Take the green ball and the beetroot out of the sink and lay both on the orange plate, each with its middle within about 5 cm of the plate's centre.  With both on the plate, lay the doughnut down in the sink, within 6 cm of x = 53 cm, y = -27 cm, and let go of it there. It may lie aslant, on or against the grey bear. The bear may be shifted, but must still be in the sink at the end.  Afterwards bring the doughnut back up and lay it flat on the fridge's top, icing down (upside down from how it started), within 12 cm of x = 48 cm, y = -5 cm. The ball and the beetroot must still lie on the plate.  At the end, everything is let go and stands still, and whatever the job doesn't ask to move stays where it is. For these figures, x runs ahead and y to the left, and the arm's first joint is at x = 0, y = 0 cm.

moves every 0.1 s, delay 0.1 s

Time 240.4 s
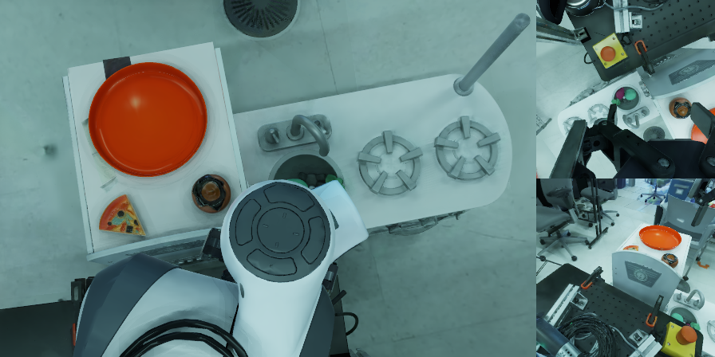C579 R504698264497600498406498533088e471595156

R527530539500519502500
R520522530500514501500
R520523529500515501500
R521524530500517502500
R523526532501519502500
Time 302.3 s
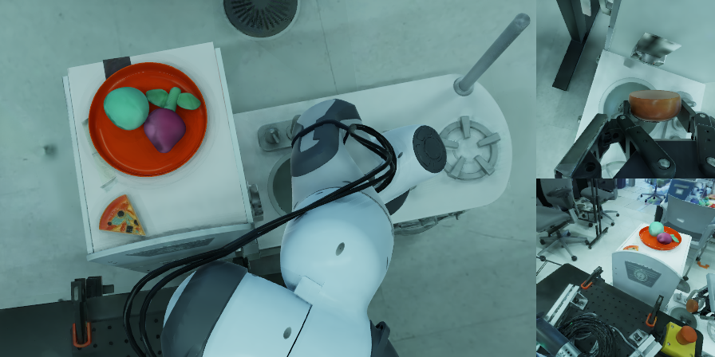C579 R521795303456590501460479589059e505646239

R503516498494512498490e493511508
R502513499496508499490e493510507
R501511499497505499490e493509507
R501510499498503499490
R501509500
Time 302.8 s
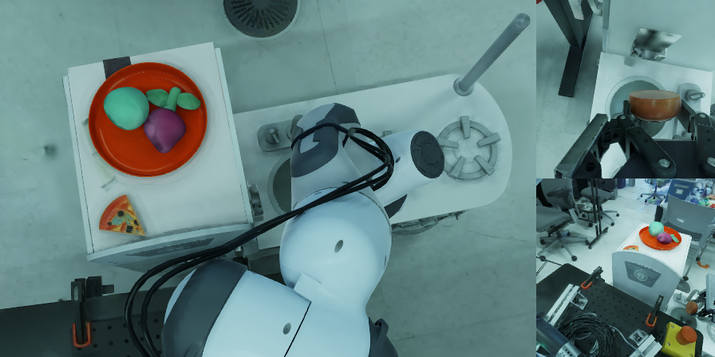C579 R521797302457590502468483593059e505647240

R500509499
R500509499
R500509499
R500507501
R501504502
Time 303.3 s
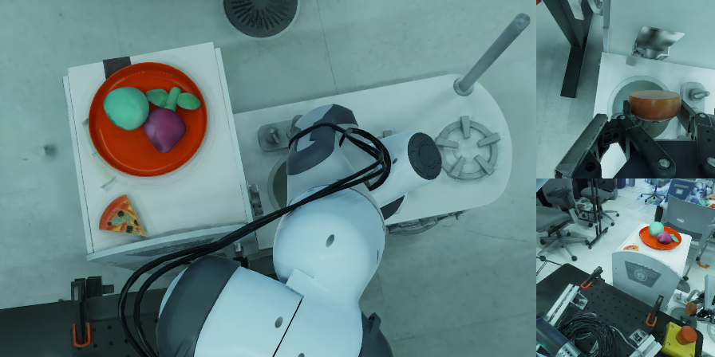C579 R521799301458591501469485594059e503648241

R502501503
R502499503
R502499502
hold
hold
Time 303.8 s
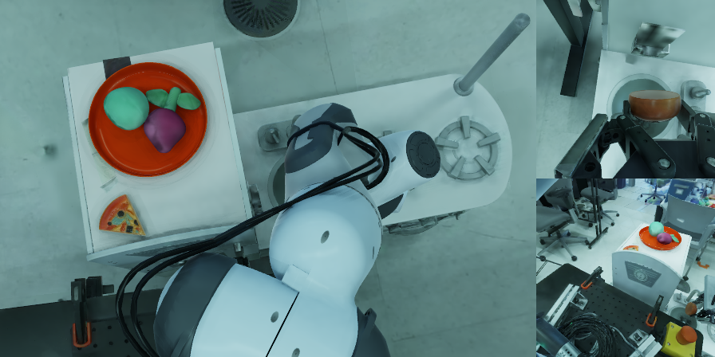C579 R522799302459591501469485594059e503650242

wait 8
R497513501
R496526503
R495541505
R495551506501499500490
R496556508
R499544509503499498490
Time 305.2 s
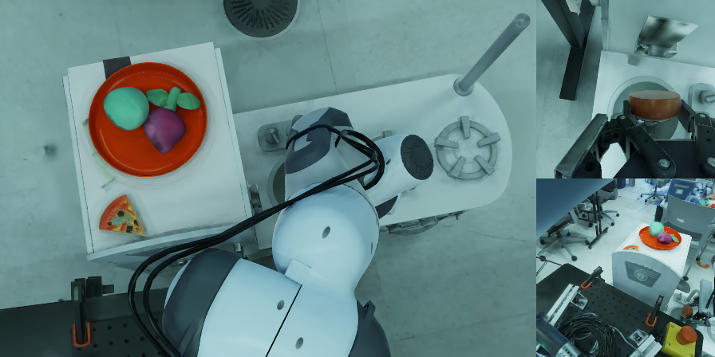C579 R519810302457590499469486594059e504658243

R500544511503499497490
R500544512504500497490
R500541512503500497490
R498542512503500498490
R497540512503500498490
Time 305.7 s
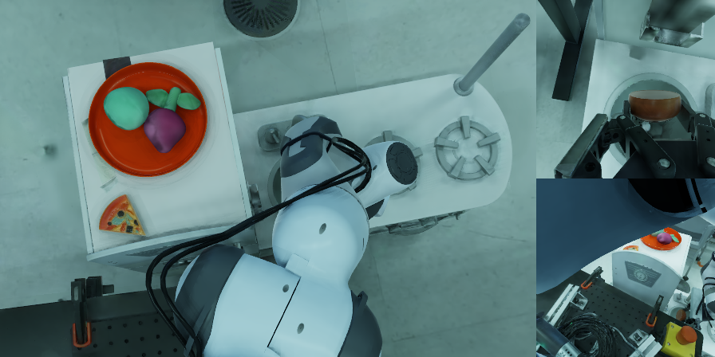C579 R517825303457590500468485594059e504671245

R498536512503500498490
R498531511502500498490
R499527510502500498490
R500521509502500497490
R500518508
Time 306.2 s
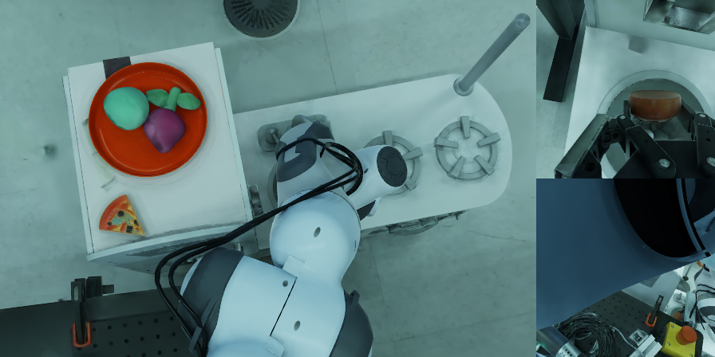C579 R516835305457590501468484593059e504681245

R499515507
R499515506
R500512505
R500512505
R499513504
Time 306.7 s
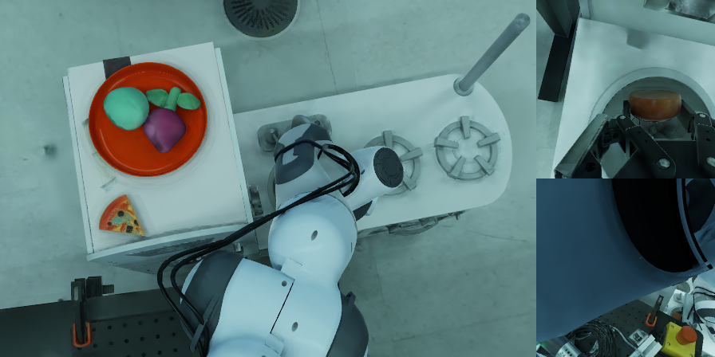C579 R515838306457590502468483593059e503686245

R499512504
R499510503
R500507503
R500505503
R500504503
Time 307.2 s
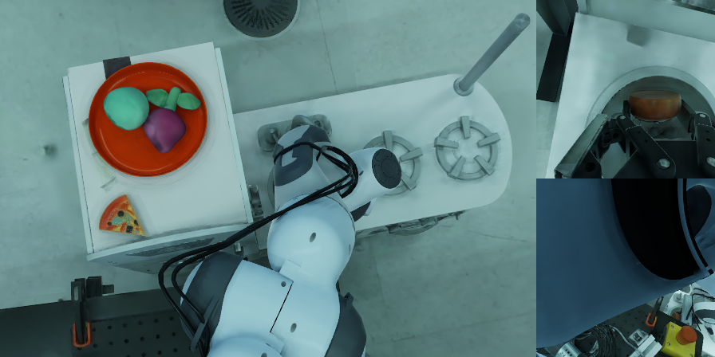C579 R515840306457590502468482593059e503688245

R500504502
R500504502
R500503501
R500502500
hold
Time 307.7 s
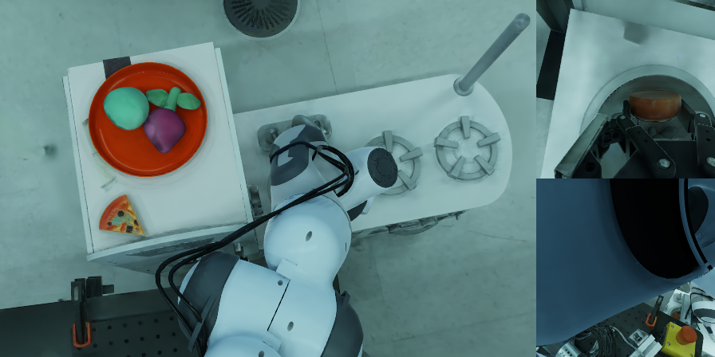C579 R515841307459591503468483593059e502688245

R501501498
R501501498
R501501498
R501501498
R501501498
R501501498
R501500498
hold
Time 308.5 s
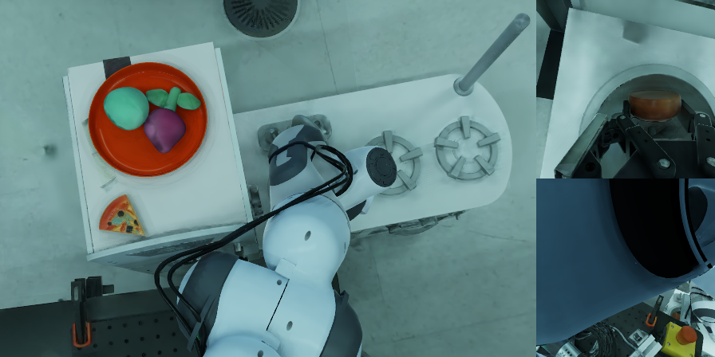C579 R515841307459591502468483593059e502689245

hold
R499500499499500501515
R499500499500500501515
R499499499500500501515
R499499500500500501509
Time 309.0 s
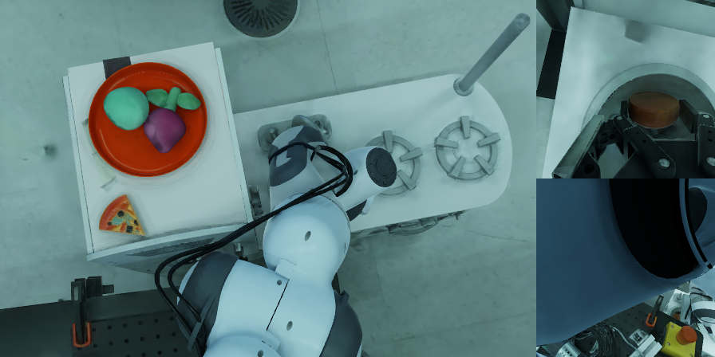C579 R515842307460591502468484593073e502689245

R500498501
R500497502
R500497502
R500497501
R500498500
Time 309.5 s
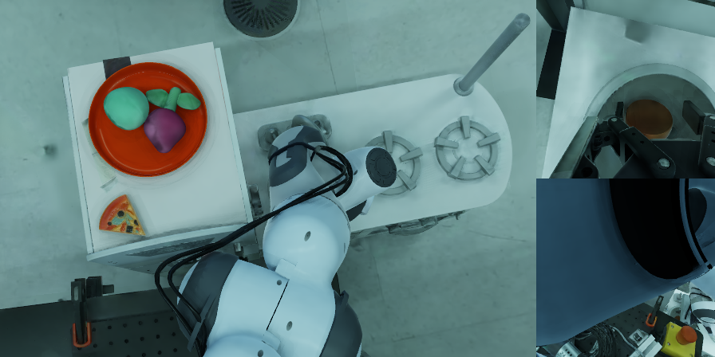C579 R515842307459591502468484593073e502689245

hold
hold
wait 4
R503486499500500500494
R506474497500500500494
R509463494501498498500
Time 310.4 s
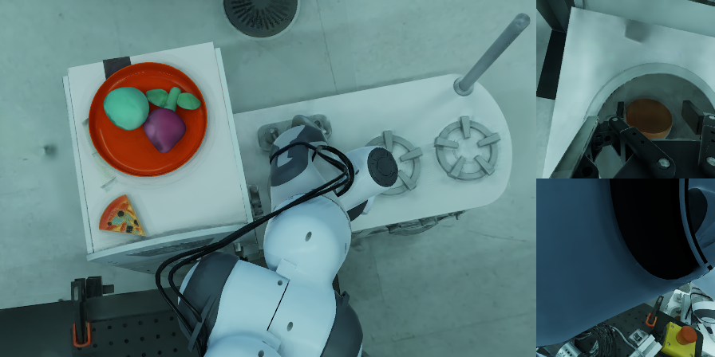C579 R516840307459591502468483593067e503687245

R510455489501495497500
R506463488501495497500
R502474488501496498500
R498486489500497498500
R497495490500497498500
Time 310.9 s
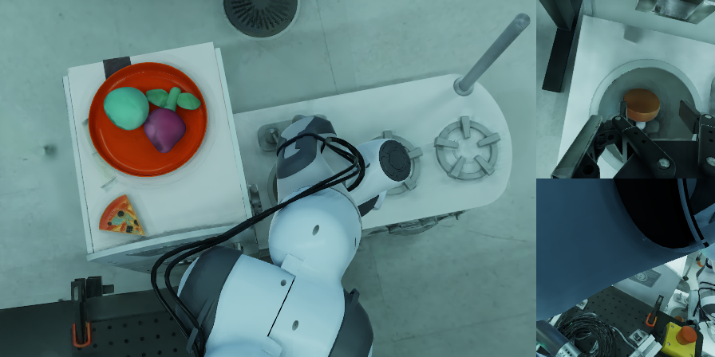C579 R519829307460592502466483593067e504678246

R498499491501497498500
R499500493501497498500
R499499496
R499497500
R499497502
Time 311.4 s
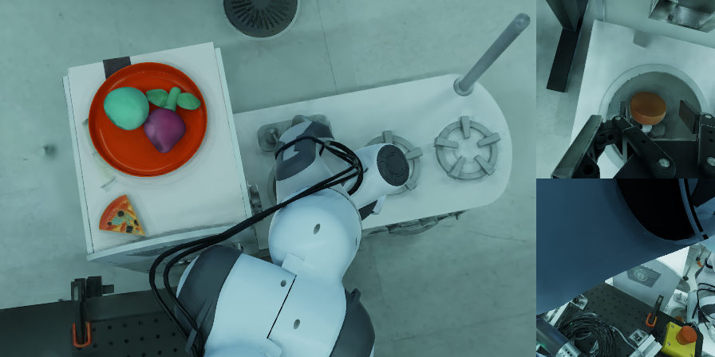C579 R519830304461592501464484592067e504675246

R499498503
R499499502
hold
hold
hold
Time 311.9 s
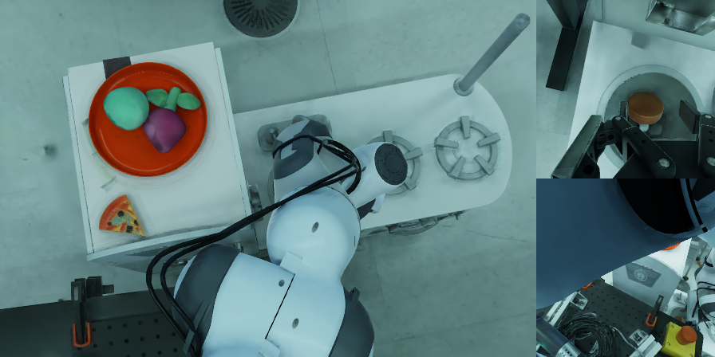C579 R519829305462592501463484591067e503676246

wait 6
R500513504495501499500
R500522506490502498500
R500527507488502498500
R499530507490501498500
R499530507493501499500
R500526505495501499500
R501522503496501500500
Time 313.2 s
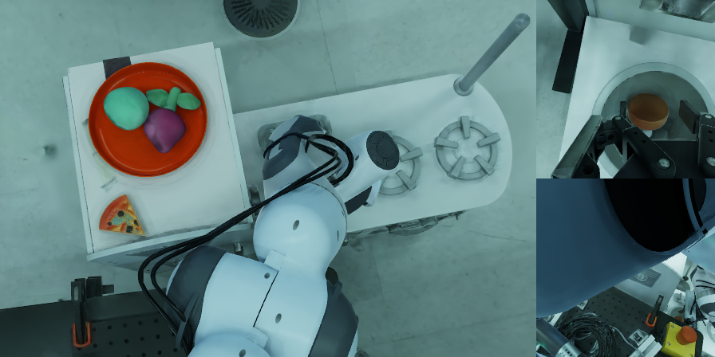C579 R517836306463593494464491593067e500684247

R501518502497500500500
R500515502497500500500
R500511502497500500500
R499511501497500500500
R499511501497501500500
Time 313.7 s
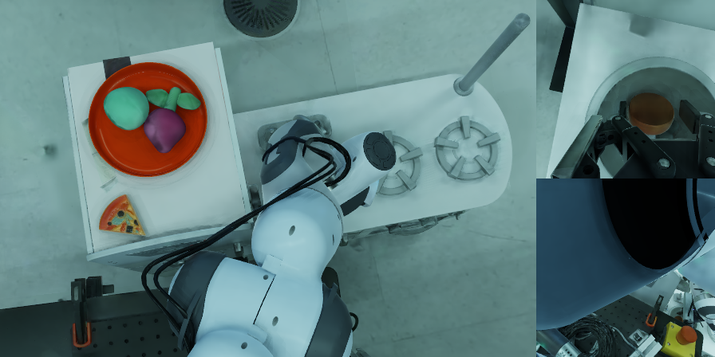C579 R518841307463593494464491593067e499690246

R499511500497501500500
R499509500497501500500
R499506500497500500500
R499504500497500500500
R499503500497500500500
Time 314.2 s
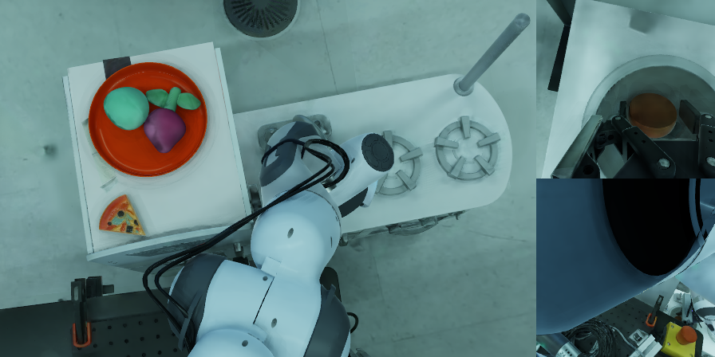C579 R517843307463593494464492593067e499693246

R500503500497500500500
R500503499
R500502499
hold
hold
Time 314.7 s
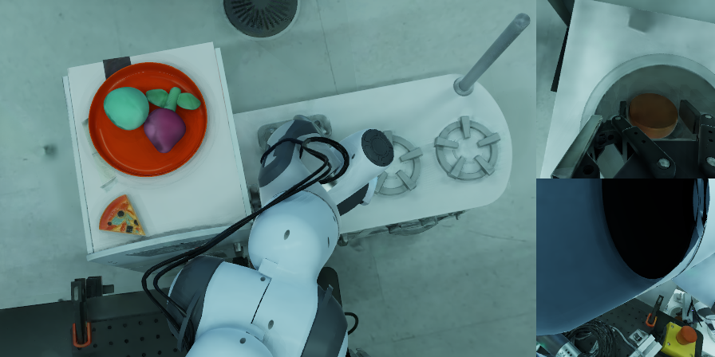C579 R517844307463593492464494593067e499695245

hold
hold
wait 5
R500499500500500500460
R500499500500500500460
R500499500500500500460
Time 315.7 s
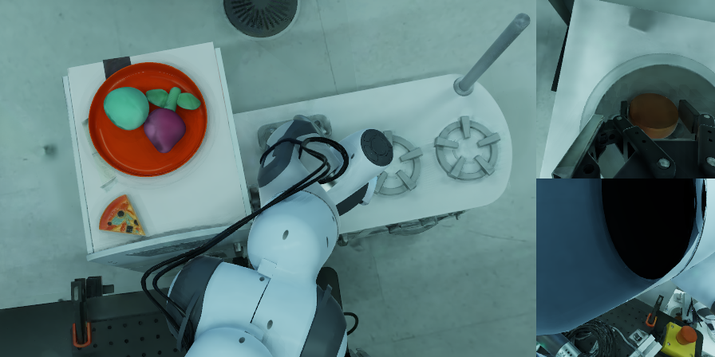C579 R517844307464593492464494593058e498695245

R499499499500500500460
R499499499500500500460
R499499499500500500460
hold
hold
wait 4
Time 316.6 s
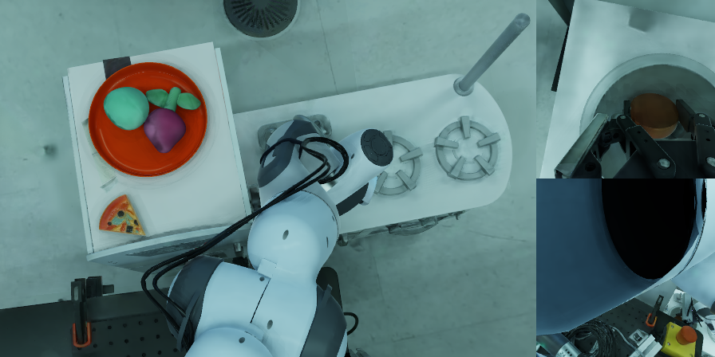C579 R517844307464593492464494593058e498695245

hold
hold
hold
hold
hold
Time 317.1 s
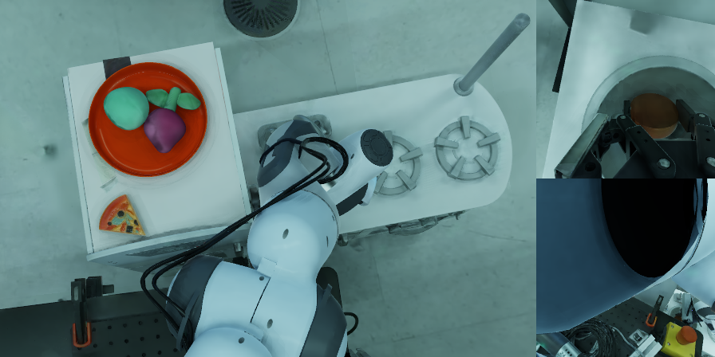C579 R517844306463593491464495593058e499693246

R501500502
R502488499
R503476496
R503464494
R503454492
R504441492
R505431491
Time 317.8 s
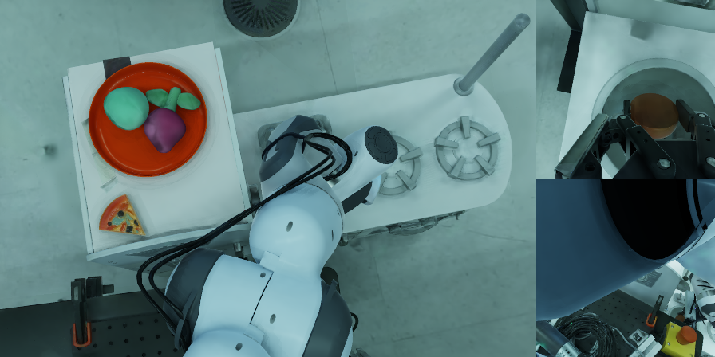C579 R519833306464593491465495593058e499682247

R506423491
R508418491
R507415490
R504414489
R501414490498499505490
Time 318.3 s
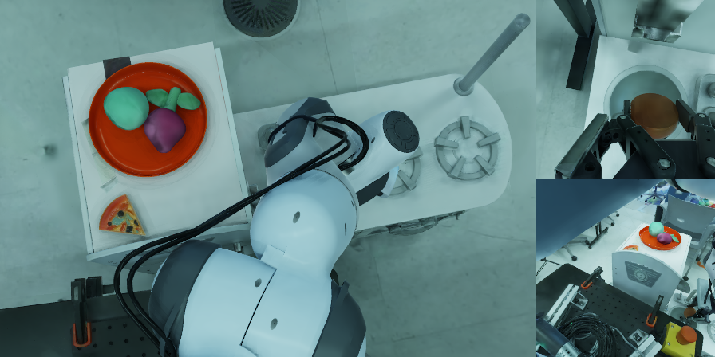C579 R522806306464593493466494594058e499658245

R499414491497499509490
R499415493496499512490
R500417496495500513490
R500418498494501514490
R500419501494501515490
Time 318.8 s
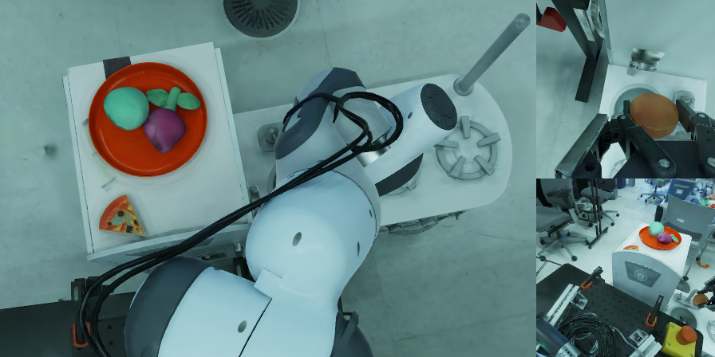C579 R520775304452587488465494593058e498639239

R500420504494501515490
R501421507495501514490
R499422508495502513490
R496422508495502513490
R488423506495501515490
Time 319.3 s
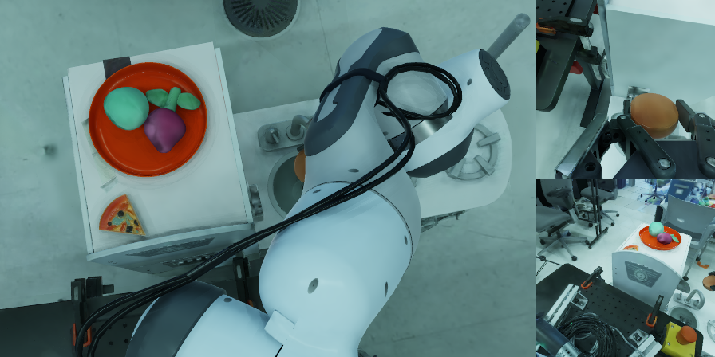C579 R517746303437576483467494594058e500631233

R480424506494501517490
R466435502494502521490
R455445500493503524490
R451466499494504522490
R452483497495504518490
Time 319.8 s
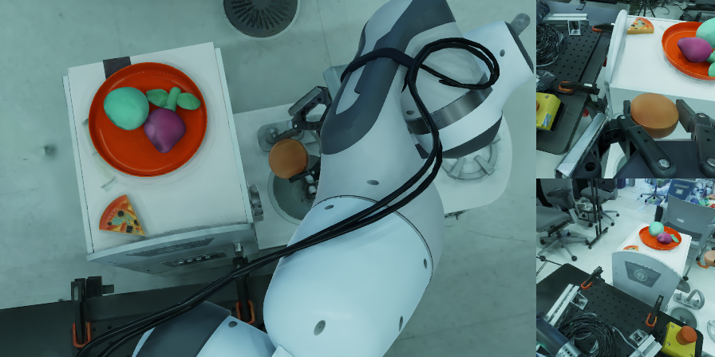C579 R504723300422558476467496594058e501627230

R453494496496504515490
R465495498498504511490
R466499498498504511490
R467502499499504510490
R467505499499504510490
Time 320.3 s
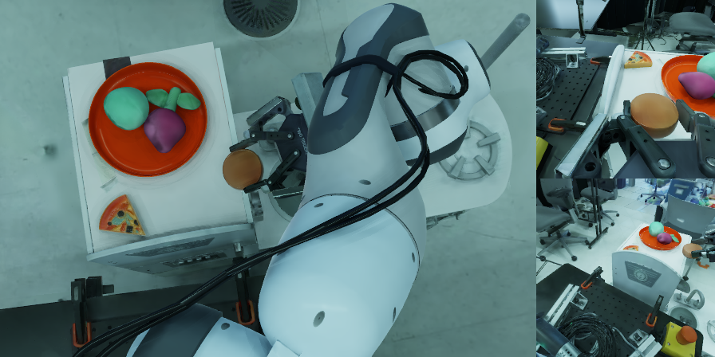C579 R489725296415545473468497595058e500626230

R474505502500504508490
R481509506501504505490
R488512510503504503490
R492513512504504501490
R496511513504503501490
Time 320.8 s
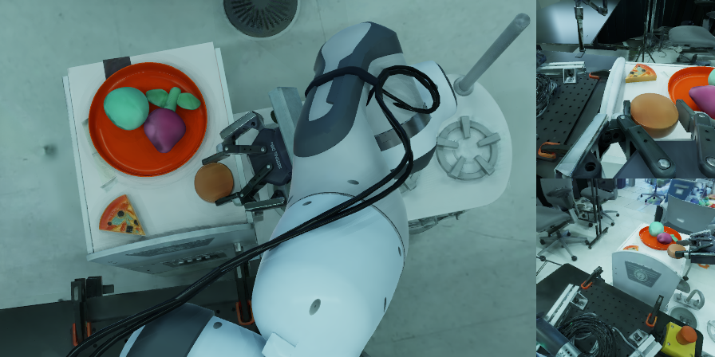C579 R480728292412538472469499595058e499626230

R499511514504503501490
R501511516505503501490
R503512516505503501490
R503512516505503502490
R503513516504503502490
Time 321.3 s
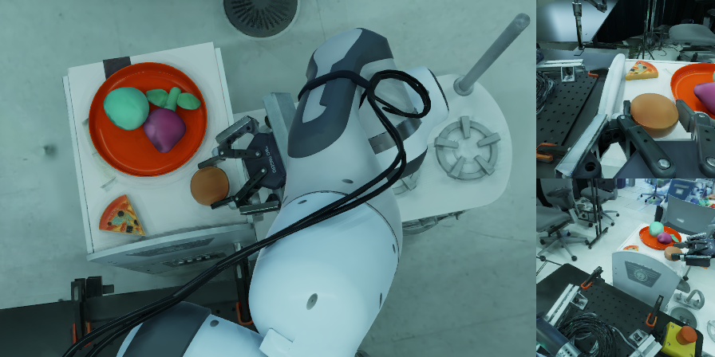C579 R479731292412539472469499595058e499627231

R503514517504503502490
R504513517505503502490
R504510518505503501490
R504507519505503501490
R504505519505503501490
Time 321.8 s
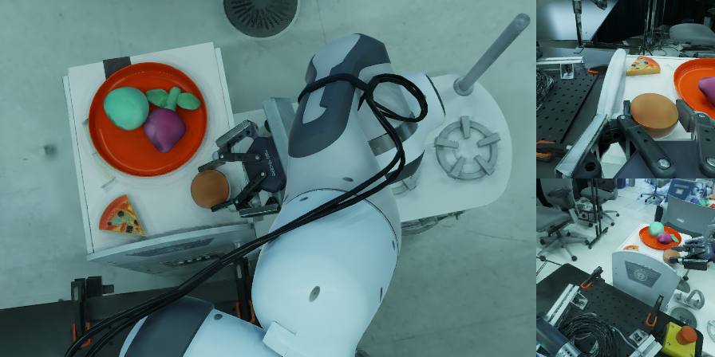C579 R479734291412538472469499595058e499628232

R504504519505503501490
R504503518505503502490
R504503516504502501490
R504503511
R504503507
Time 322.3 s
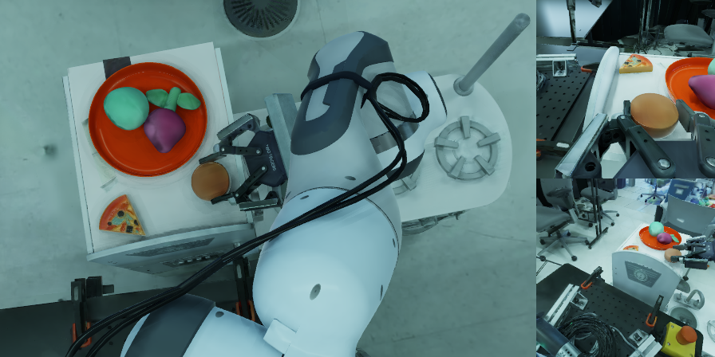C579 R480734295411539476471495596058e499629232

R503502503
hold
R501499498
R500498498
R500497498
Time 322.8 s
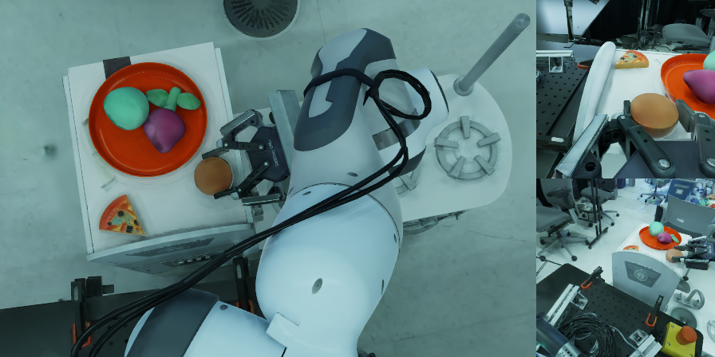C579 R480735296411539476472494596058e500630233

R500497498
R499497498
R499497498
R499497498
R499497498
R499497498499500501514
R499497498499500501514
R500497498499500501514
R500498499500500500508
hold
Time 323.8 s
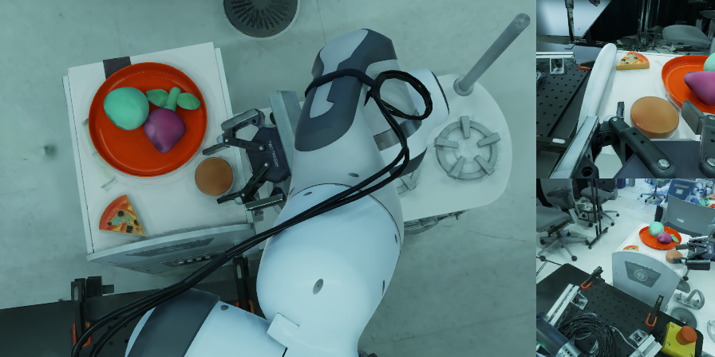C579 R480735296411538476472494596072e500630233

hold
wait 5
R505492500
R511483502
R521468504
R530457506
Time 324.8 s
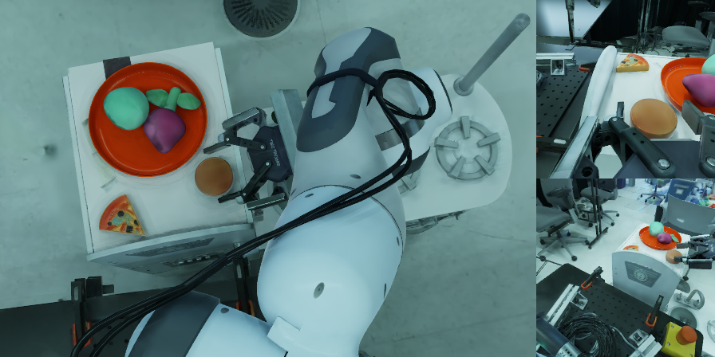C579 R482731296411538476472493596072e500629232

R532456507
R530461507
R521477504497499498500
R512491502497499498500
R506501500497498498500
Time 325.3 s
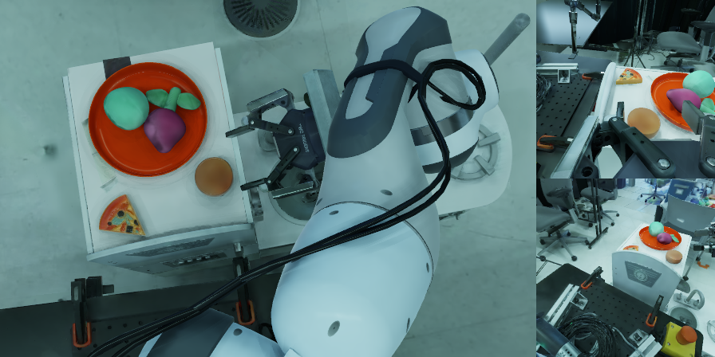C579 R490717298410538478474492596072e502626228

R503505499497498498500
R503505499497498498500
R503505499497498498500
R503505500497498498500
R502505501
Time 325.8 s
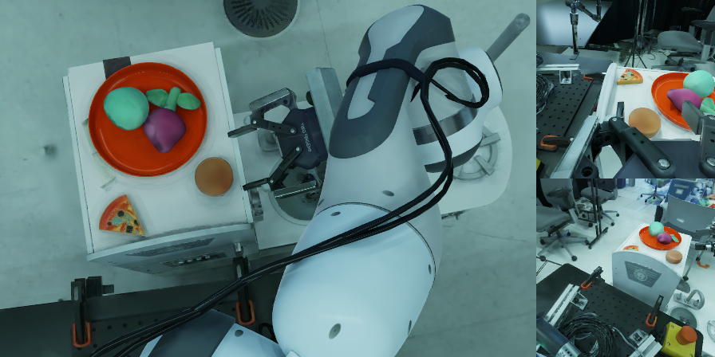C579 R491717298410538477473494596072e502626229

R501504502
R500503502
R500501502
hold
hold
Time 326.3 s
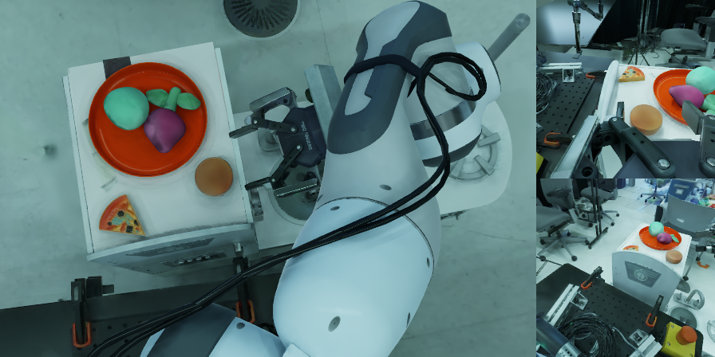C579 R491718298411539476472495596072e502628230

hold
hold
hold
hold
hold
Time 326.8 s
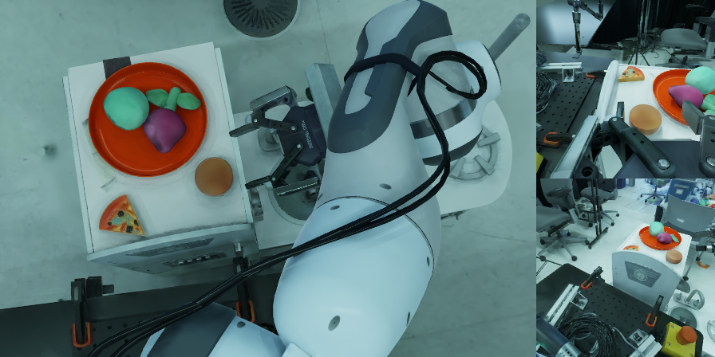C579 R491718299411539476472495596072e502628230

hold
hold
hold
hold
hold
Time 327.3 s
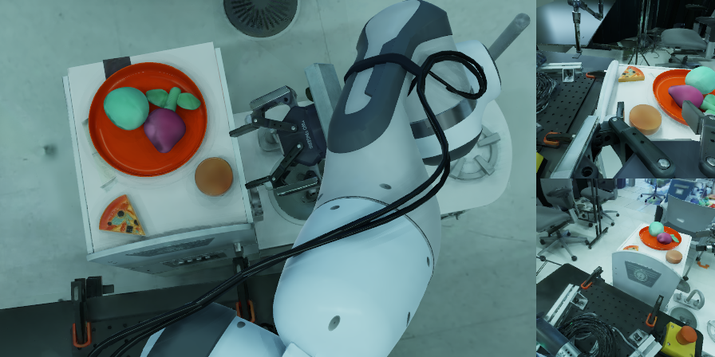C579 R491718299411539476472495596072e502628230

hold
hold
hold
hold
hold
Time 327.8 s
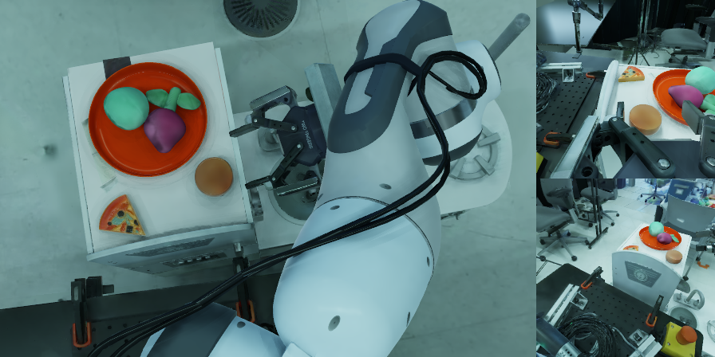C579 R491718299411539476472495596072e502628230

done
